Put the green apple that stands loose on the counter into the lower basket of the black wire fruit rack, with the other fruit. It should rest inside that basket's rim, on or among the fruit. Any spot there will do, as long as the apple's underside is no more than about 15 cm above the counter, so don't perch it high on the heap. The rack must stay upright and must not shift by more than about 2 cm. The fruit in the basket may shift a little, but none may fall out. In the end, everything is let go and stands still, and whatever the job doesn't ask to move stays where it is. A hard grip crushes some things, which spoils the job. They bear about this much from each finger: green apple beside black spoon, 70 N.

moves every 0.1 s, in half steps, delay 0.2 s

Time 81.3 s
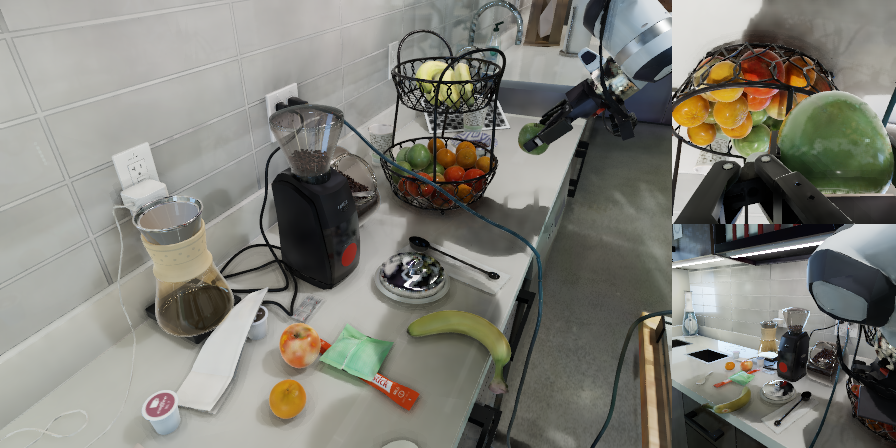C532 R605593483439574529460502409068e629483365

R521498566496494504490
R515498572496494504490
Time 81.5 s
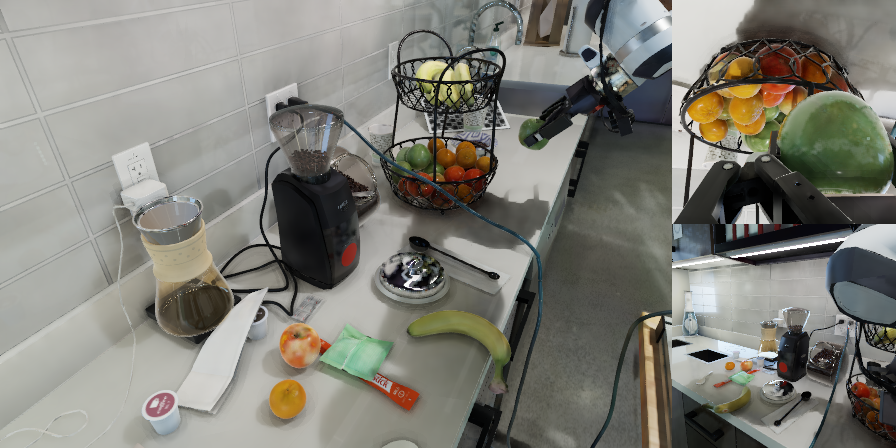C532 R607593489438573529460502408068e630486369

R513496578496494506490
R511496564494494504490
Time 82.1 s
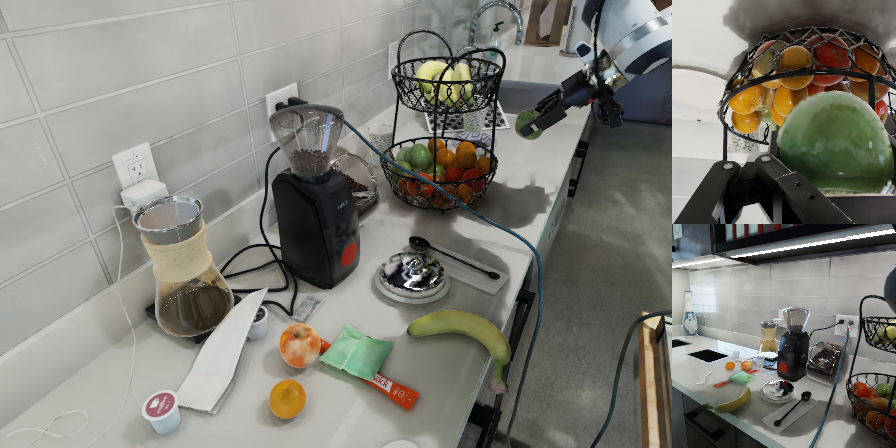C532 R610593505435570530462504408068e632494381

R496496528490498502490
R498496520490498502490
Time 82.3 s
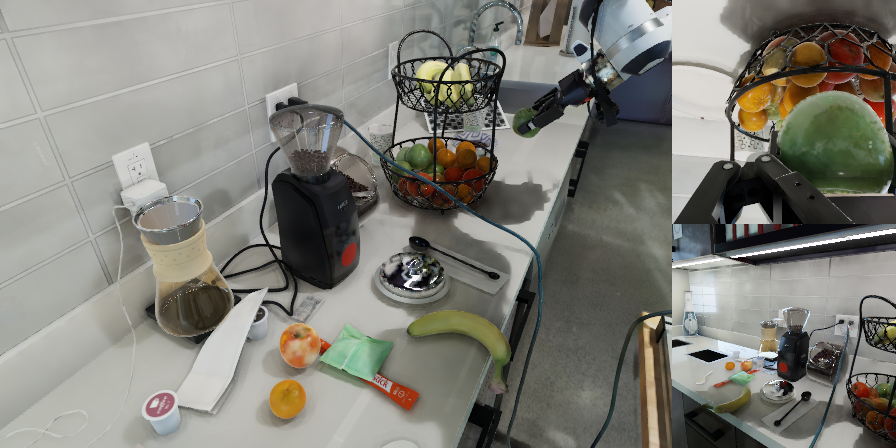C532 R610593508434569530463504407068e632496383

R498496514490498502490
R498496512490498500490
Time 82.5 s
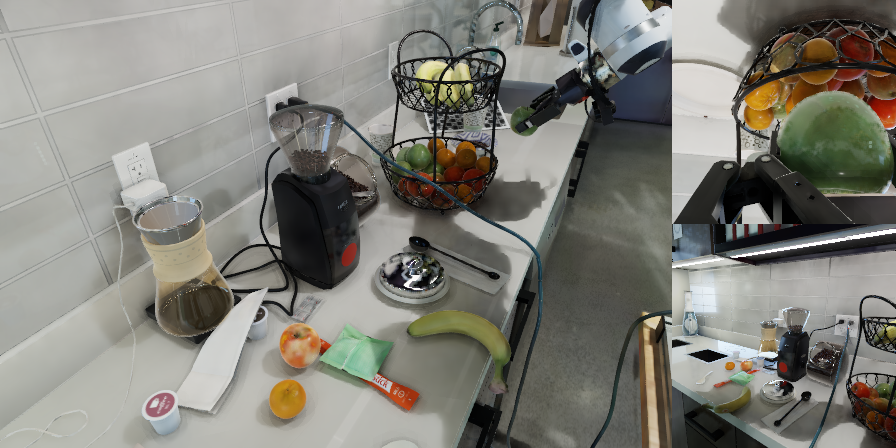C532 R609593511434569530463504407068e632498385

R498496510490498500490
R498496510490498500490
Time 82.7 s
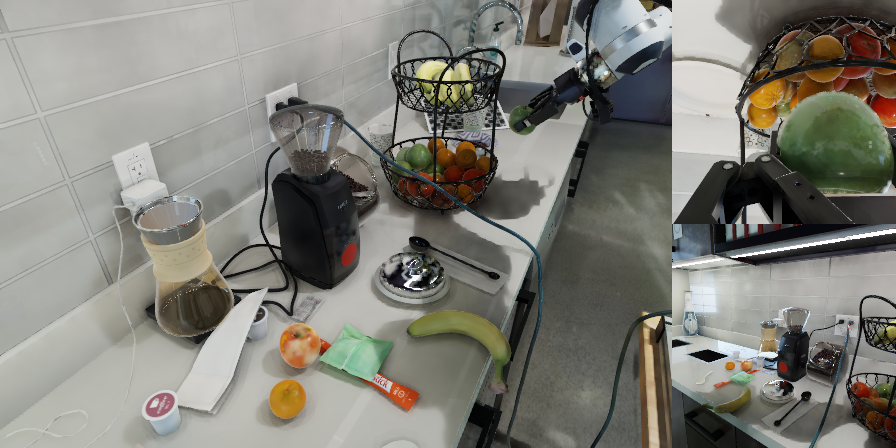C532 R609593513434569530463504407068e632500386

R498496502490498500490
R498498496488498500490
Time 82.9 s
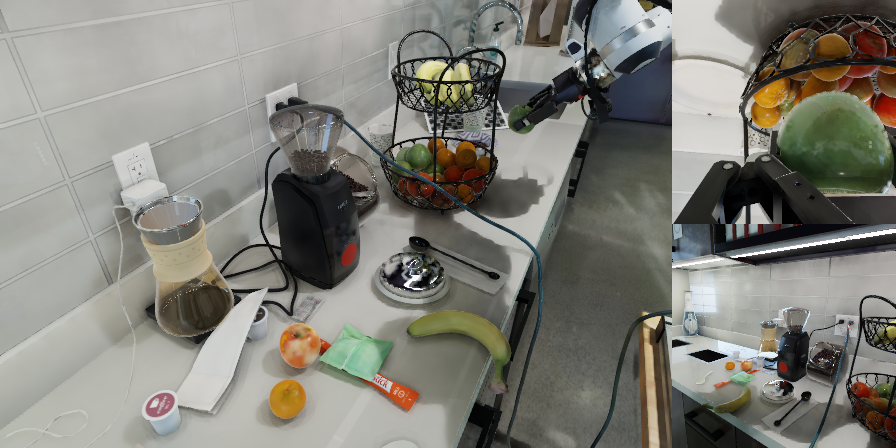C532 R609593515434569530463505407068e633501387

R498498492488498500490
R498496490488498500490
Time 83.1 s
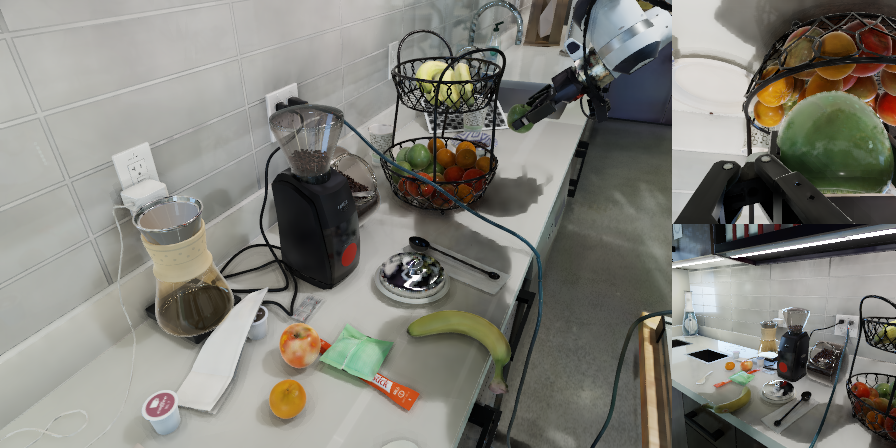C532 R609593516434568530463505407068e633502388

R500496488490498500490
R500496486490498500490
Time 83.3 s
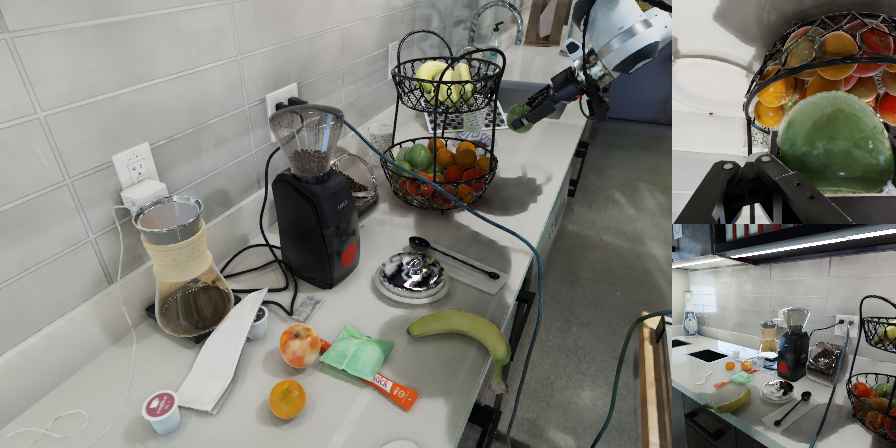C532 R609593516434569530463504407068e633502389

R502496490490500500490
R502498492494500500490
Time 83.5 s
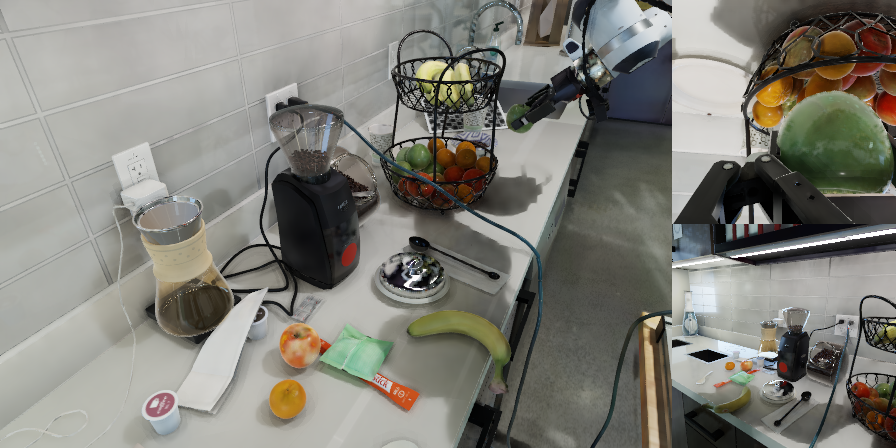C532 R609593516433569529463503407068e633502389

hold
hold
